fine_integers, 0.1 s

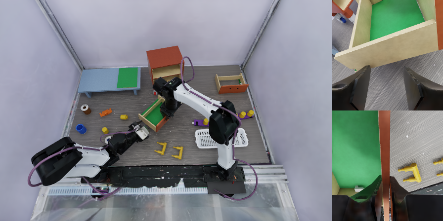R 267 -21 128, 12 1 -99, -63 -77 -8, 8. L 237 99 93, 76 -62 -18, -62 -63 -46, 49. Camera -164 -24 929, 51 0 -86, -1 -100 -1
26746,-2149,12847,-29097,10374,-1685,788,23706,9916,9257,19289,-12856,19325,4890

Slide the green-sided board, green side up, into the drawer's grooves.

27942,-3302,8594,-29830,10803,-2550,0,22470,13325,8331,21651,-10385,18144,4902
